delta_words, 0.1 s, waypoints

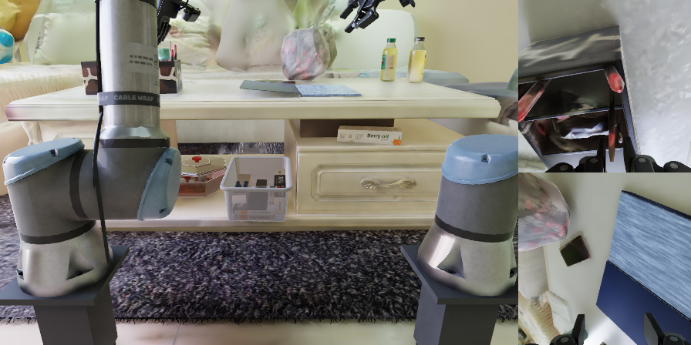R 256 -62 1155, -50 65 57, 12 70 -70, 56. L -331 8 1182, -44 89 11, -15 4 -99, 19. Camera 277, 0 33 94, 100 1 0

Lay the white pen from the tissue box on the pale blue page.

R down 1 tipaway 0 close 1 L right 2 down 5 away 2 tipaway 0
